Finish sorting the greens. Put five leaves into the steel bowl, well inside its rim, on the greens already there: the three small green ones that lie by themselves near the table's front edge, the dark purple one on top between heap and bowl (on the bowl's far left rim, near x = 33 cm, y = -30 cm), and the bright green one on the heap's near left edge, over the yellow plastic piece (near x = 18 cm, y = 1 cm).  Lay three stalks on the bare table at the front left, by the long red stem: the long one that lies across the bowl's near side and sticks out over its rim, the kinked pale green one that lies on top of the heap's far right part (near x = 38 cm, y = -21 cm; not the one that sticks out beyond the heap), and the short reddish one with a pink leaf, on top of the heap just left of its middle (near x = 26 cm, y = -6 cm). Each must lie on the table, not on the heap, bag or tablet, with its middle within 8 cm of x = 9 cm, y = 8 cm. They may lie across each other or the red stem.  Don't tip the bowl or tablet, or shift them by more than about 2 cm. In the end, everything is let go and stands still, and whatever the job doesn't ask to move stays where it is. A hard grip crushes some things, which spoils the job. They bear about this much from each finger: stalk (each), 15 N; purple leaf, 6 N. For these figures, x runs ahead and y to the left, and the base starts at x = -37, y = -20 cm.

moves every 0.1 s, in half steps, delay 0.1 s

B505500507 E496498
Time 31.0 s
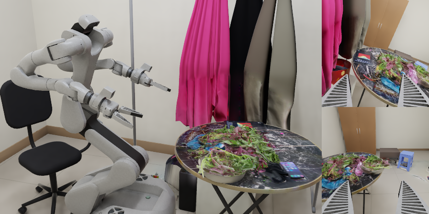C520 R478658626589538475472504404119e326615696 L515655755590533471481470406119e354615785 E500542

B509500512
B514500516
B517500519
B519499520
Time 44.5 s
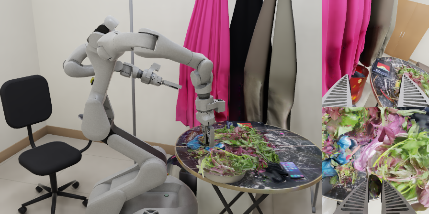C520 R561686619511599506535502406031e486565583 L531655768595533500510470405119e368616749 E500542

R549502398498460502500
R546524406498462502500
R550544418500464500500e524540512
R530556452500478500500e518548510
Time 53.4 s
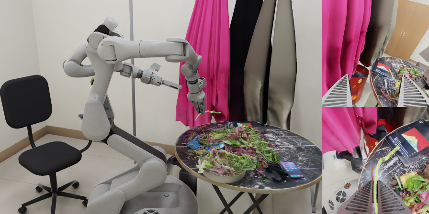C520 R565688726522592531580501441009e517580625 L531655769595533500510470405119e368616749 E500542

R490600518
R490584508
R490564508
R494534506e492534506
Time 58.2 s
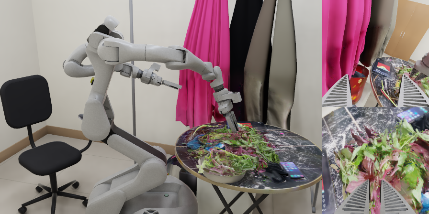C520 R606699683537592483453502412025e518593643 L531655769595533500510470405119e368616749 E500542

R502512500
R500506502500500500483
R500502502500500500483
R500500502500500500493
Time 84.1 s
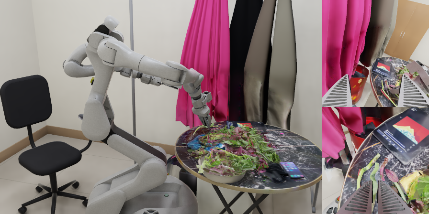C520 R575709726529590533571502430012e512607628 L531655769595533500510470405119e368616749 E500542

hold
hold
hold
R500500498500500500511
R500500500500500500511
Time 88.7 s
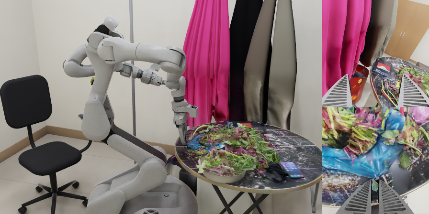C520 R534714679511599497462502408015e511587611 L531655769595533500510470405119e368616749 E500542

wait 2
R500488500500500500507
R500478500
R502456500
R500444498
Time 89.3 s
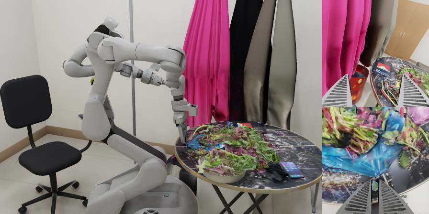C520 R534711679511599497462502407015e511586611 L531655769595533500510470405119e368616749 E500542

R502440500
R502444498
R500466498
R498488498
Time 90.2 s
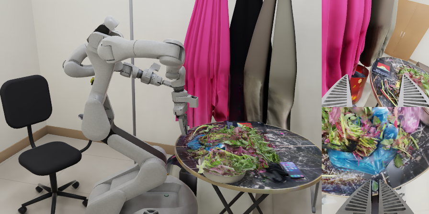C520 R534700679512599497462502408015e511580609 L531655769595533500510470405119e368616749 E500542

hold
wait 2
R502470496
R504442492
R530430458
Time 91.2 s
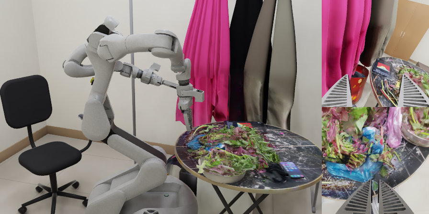C520 R541688663511599497464501407015e501569596 L531655769595533500510470405119e368616749 E500542

R574496378500498494500
R570496378500498494500
R570496376e456492468
R568496376498498496500e468492478
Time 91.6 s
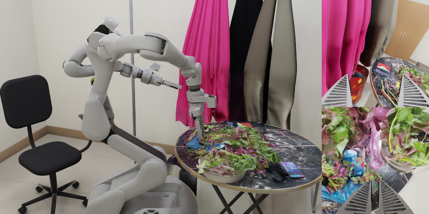C520 R554688639513599497466502406015e491569586 L531655769595533500510470405119e368616749 E500542

R574492376498496494500
R570498376498498494500
R564504374498498496500
R548530398
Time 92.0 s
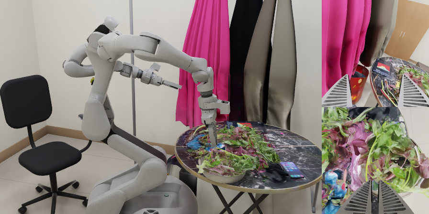C520 R568686616517598497468503405015e486569583 L531655769595533500510470405119e368616749 E500542

R530558422
R512564458
R502558480
R498536494
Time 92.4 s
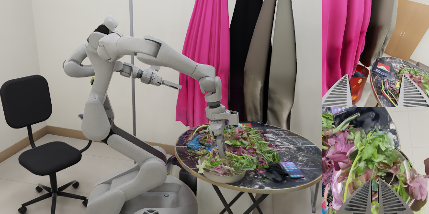C520 R574695603517598497468503405015e488572584 L531655769595533500510470405119e368616749 E500542

R502516494
R504504496
R504502496
R504502496
R504502496
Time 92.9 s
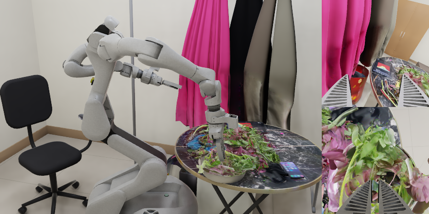C520 R573698603517599497468502405015e489574584 L531655769595533500510470405119e368616749 E500542

R502502498
hold
hold
hold
R500500500500500498514
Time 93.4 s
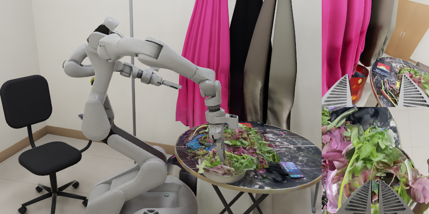C520 R574698603517598496468502405015e489574584 L531655769595533500510470405119e368616749 E500542

R500500500500500498512
R500500498500500500507
hold
hold
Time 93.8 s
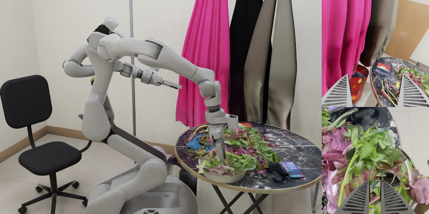C520 R574698603518598496468502405026e488574584 L531655769595533500510470405119e368616749 E500542

hold
R494472506
R492444510
R472438546
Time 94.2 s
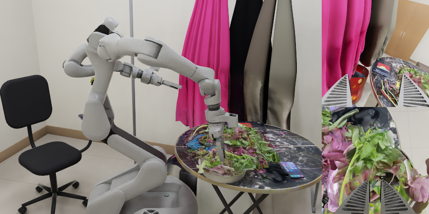C520 R573695603518598496469501405026e488573584 L531655769595533500510470405119e368616749 E500542

R452448578500502498500
R440470604
R436486610502502494500
R430496612
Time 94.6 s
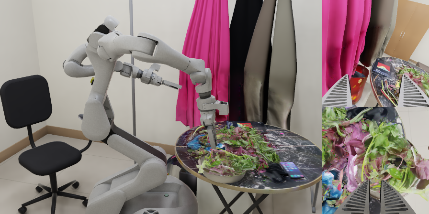C520 R564687619519598495469501405026e484569582 L531655769595533500510470405119e368616749 E500542

R428498612500502496500
R428500614
R424504616500502498500e554476538
R432526600498502498516e566480548
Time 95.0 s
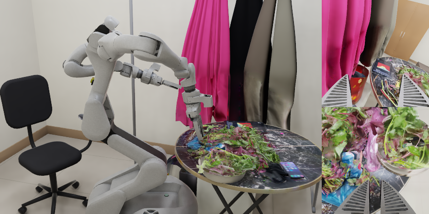C520 R552686638522598495468502405026e485569582 L531655769595533500510470405119e368616749 E500542

R442544584498500498516
R458568558500500500509
R468584536
R484572516e538520538
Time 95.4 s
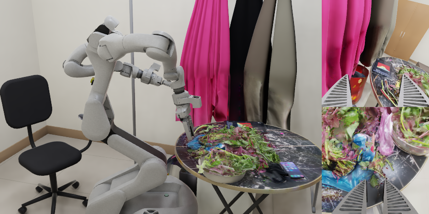C520 R541696656523597495467503406040e498569592 L531655769595533500510470405119e368616749 E500542

R492558504e530508532
R498528498
R498512498
R496504498
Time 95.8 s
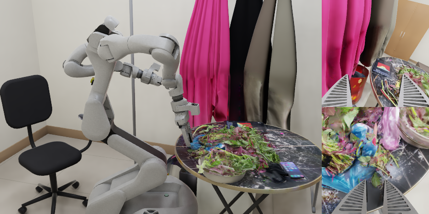C520 R540704657523597495468503405040e502572597 L531655769595533500510470405119e368616749 E500542

R498504496
R498504496
R498504496
R498502498
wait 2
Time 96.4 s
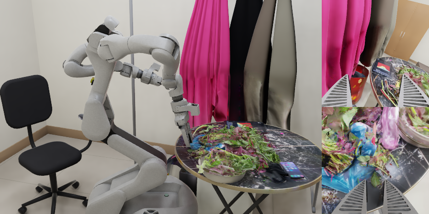C520 R540705657523597495467503405040e503572597 L531655769595533500510470405119e368616749 E500542

hold
R500504498
R502510498
R502512498
R504512498
R504510498e508496510
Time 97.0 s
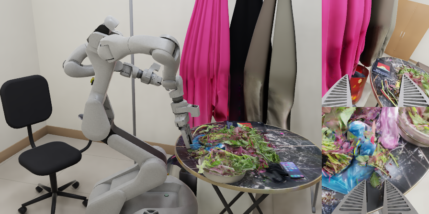C520 R540706657522597495467502406040e503572597 L531655769595533500510470405119e368616749 E500542

R506510500e508494512
R508506500
R508508498
R504510498
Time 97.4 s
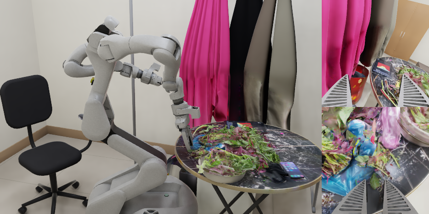C520 R540709656523597495467502406040e504572598 L531655769595533500510470405119e368616749 E500542

R504512498
R504510500
R502506500
R504506500
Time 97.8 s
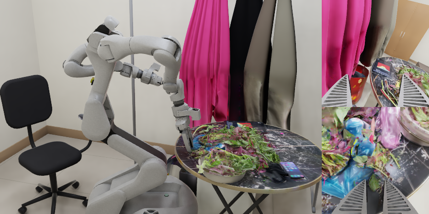C520 R541711656522597494467502406040e504573599 L531655769595533500510470405119e368616749 E500542

R504506500
R504506502
R504504502
R506502502
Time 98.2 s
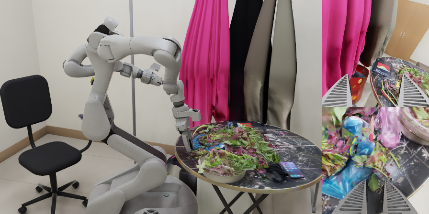C520 R541712656522597494466502406040e504574599 L531655769595533500510470405119e368616749 E500542

R506502502
R504504502
R504504502
R504504502
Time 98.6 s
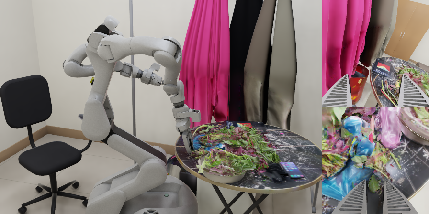C520 R541713656522597494466502406040e505575599 L531655769595533500510470405119e368616749 E500542

R504502502
R504502502
R504500502
R504498502
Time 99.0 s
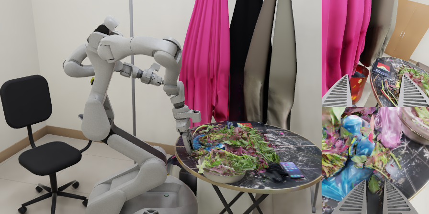C520 R541713655522597494466502406040e505575599 L531655769595533500510470405119e368616749 E500542

R504498502
R504498502
hold
R500500502500500500481
R500500502500500500481
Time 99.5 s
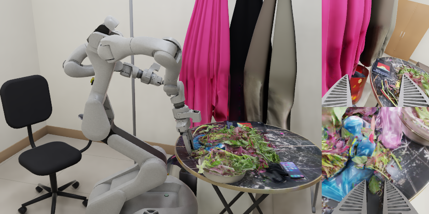C520 R542713656523597494467502406035e505575599 L531655769595533500510470405119e368616749 E500542

R500500500500500500491
hold
hold
hold
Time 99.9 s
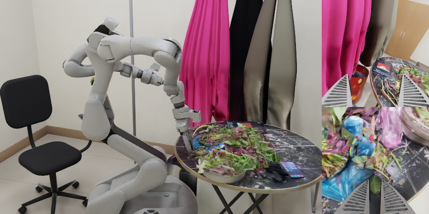C520 R542713656523597495467502406025e505575599 L531655769595533500510470405119e368616749 E500542

R500488500500500500507
R500478500
R502456500
R502442502
R502438502
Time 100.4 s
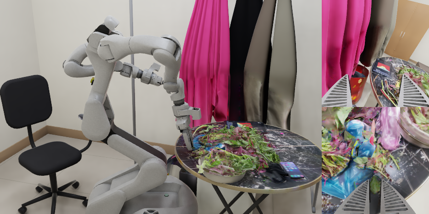C520 R541708656523597494467502406025e504572598 L531655769595533500510470405119e368616749 E500542

R502442500
R502464500
R502486500
R496498500
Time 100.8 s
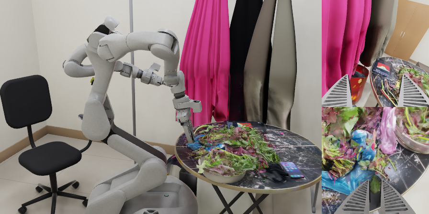C520 R542700656523597495467502406025e502567596 L531655769595533500510470405119e368616749 E500542

R496498500
hold
hold
hold
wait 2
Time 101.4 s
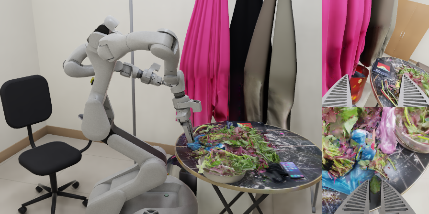C520 R542700656523597494467502406025e501566596 L531655769595533500510470405119e368616749 E500542

hold
R504466494
R508432488
R540430450500480500500
R566444412500460498500
R586464382500452498500
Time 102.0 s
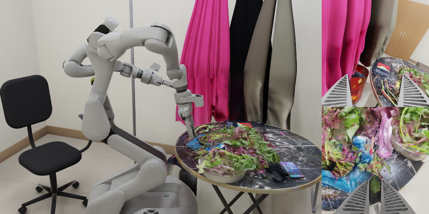C520 R543691652521598495472502404025e496561592 L531655769595533500510470405119e368616749 E500542

R590478376500454498500
R586490368500454498500
R582496366500454500500e478530480
R566520382498462502500e498544490
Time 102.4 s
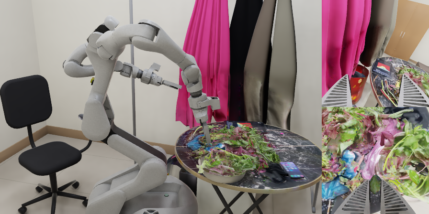C520 R564686626524597505511503401025e484558583 L531655769595533500510470405119e368616749 E500542

R542552398498470504500
R512568440498482504500
R502564474498494502500
R500540496
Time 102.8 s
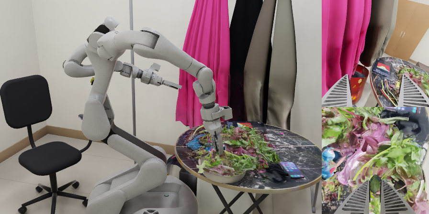C520 R572694611522597509528502404025e485564583 L531655769595533500510470405119e368616749 E500542

R500518496
R502504498
R504502498
R504502498
R502504498
R502502498
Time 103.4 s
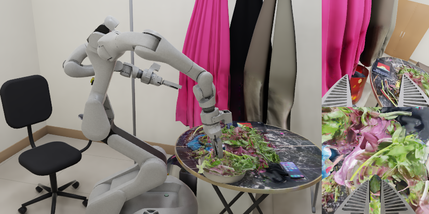C520 R572697610521597509529502404025e486566583 L531655769595533500510470405119e368616749 E500542

hold
hold
R500502500500500500514
R500500500500500500512
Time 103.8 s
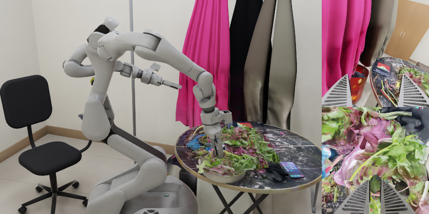C520 R572697610521597508529502404027e486566583 L531655769595533500510470405119e368616749 E500542

R500500500500500500507
hold
hold
hold
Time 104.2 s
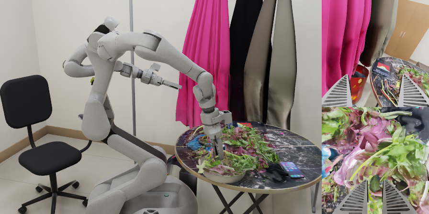C520 R572697610521597508529502404036e486566583 L531655769595533500510470405119e368616749 E500542

R506470502
R512442506
R526442518498472502500
R538458526496444504500
R548478528492426506500
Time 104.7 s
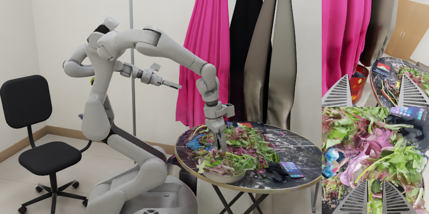C520 R577689613520597511542501409036e489563586 L531655769595533500510470405119e368616749 E500542

R552496534492420508500e568512556
R560502542492418506500e570532562
R554512540492420508500
R554514542492418508500
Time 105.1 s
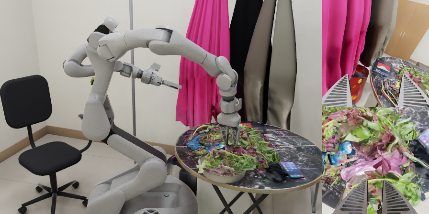C520 R589686620509599513584500446036e501565597 L531655769595533500510470405119e368616749 E500542

R558512544494416506500
R538530534496444504526
R518548520498474502526
R502536508498492502515
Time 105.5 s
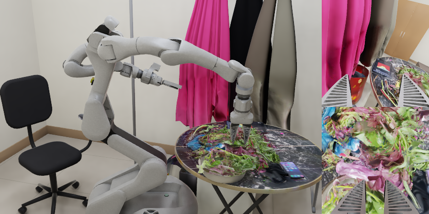C520 R599688627500599511599501488052e512577611 L531655769595533500510470405119e368616749 E500542

R498518502
R498504500
hold
hold
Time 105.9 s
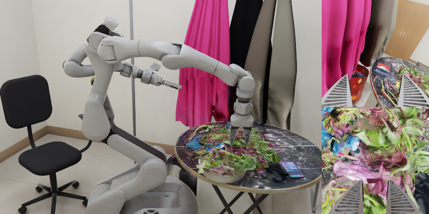C520 R599691628499599511600502490060e513582614 L531655769595533500510470405119e368616749 E500542

hold
R500518498500494500500
R500534498500488500500
R498536502500492500500
R498530504500496502500
R500522504e500538518
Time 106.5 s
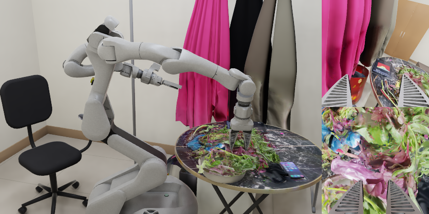C520 R599696627499599510600502495060e513588616 L531655769595533500510470405119e368616749 E500542

R498524504e498528512
R498516506
R500510506
R500506506502500500489
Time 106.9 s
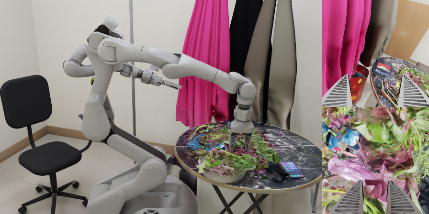C520 R599699627498600510600502496060e513594619 L531655769595533500510470405119e368616749 E500542

R500504508504500500489
R500500510504502500494e500494494
R500500508e500490492
R502496508
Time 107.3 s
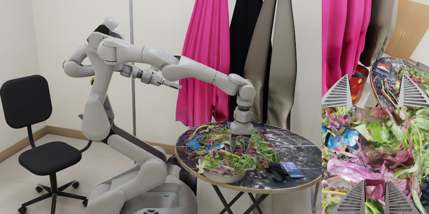C520 R599700627499599511600502495049e513595619 L531655769595533500510470405119e368616749 E500542

R502496508
R502478506
R502458506
R502434504e500428466
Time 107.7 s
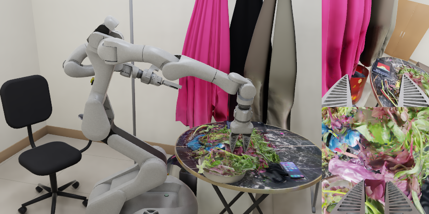C520 R599700628498599511600503496049e513593619 L531655769595533500510470405119e368616749 E500542

R508416498e494436468
R512436492
R506470490
R502494496
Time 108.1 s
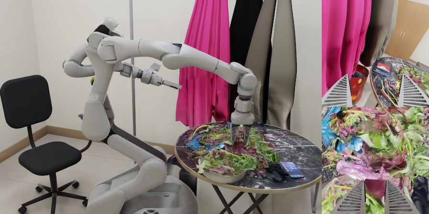C520 R599688629498599511600502496049e513582615 L531655769595533500510470405119e368616749 E500542

R504496496
R504496496
hold
hold
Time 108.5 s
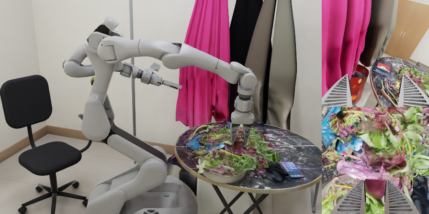C520 R599688628498599511600502496049e513580614 L531655769595533500510470405119e368616749 E500542

R488498478494506500500
R472498458490512500500
R456494432486520500500
R448492416484524500500
R454512426486520502500
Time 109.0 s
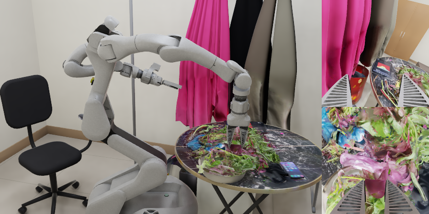C520 R592689618498600504599502486049e510572608 L531655769595533500510470405119e368616749 E500542

R466532446488516502500
R480542472494510500500
R488542490
R490528500
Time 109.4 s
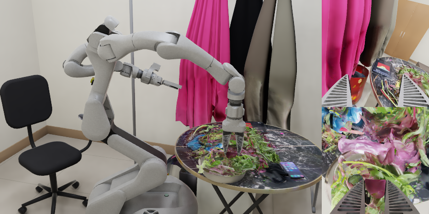C520 R587694608499600497597501477049e508568604 L531655769595533500510470405119e368616749 E500542

R494514502
R498504504e498512496
R498504504
R494506498
